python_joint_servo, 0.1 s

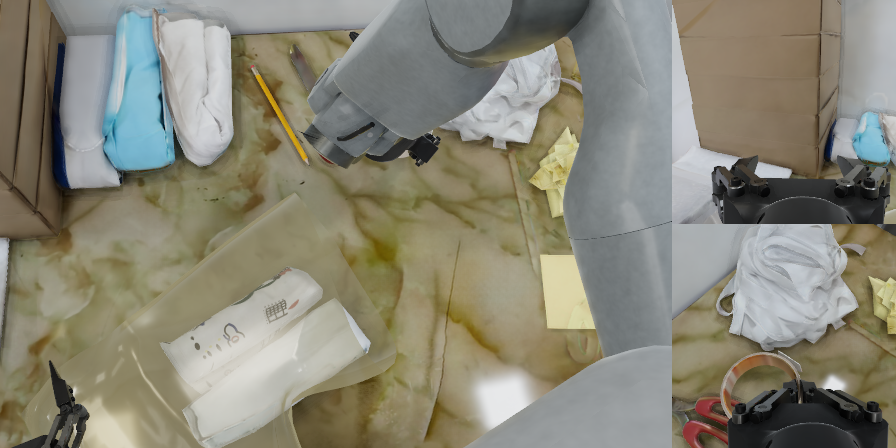R joints 53 77 -145 94 -126 27 23, 478 -360 74, 14 -43 -89, -96 -28 -1, 6. L joints 97 -74 -34 -130 -10 18 1, 420 214 206, 96 -14 -25, -15 -99 -2, 89. Camera 119 -5 1056, 30 -18 -94, -52 -85 0
right.servo_j([0.925, 1.347, -2.525, 1.645, -2.200, 0.474, 0.407])
right.gripper.move(0.006)
left.servo_j([1.699, -1.293, -0.596, -2.269, -0.180, 0.317, 0.026])
left.gripper.move(0.089)

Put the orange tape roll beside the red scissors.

right.servo_j([0.885, 1.371, -2.525, 1.568, -2.245, 0.446, 0.433])
right.gripper.move(0.000)
